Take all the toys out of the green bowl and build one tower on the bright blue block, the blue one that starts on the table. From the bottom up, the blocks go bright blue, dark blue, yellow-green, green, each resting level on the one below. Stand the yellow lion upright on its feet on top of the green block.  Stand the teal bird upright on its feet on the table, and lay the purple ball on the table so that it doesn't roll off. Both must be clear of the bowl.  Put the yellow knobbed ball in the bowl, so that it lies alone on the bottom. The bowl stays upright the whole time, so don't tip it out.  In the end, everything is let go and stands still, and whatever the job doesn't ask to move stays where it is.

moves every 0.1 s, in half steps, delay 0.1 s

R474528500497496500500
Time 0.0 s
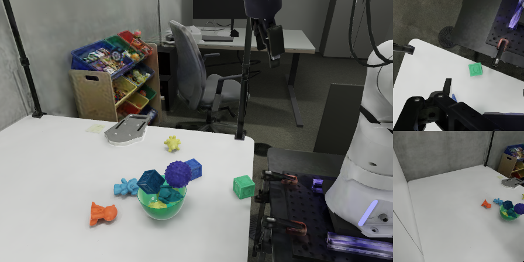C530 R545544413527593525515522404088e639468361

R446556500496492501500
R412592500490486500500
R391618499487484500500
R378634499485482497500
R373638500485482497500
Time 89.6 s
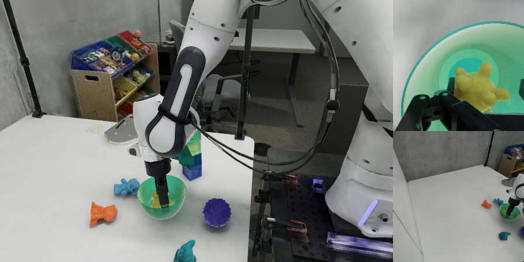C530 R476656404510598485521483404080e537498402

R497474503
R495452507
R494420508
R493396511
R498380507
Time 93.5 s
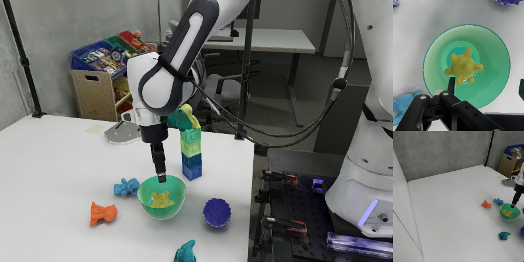C530 R475628405510598485521483404079e550480397

done
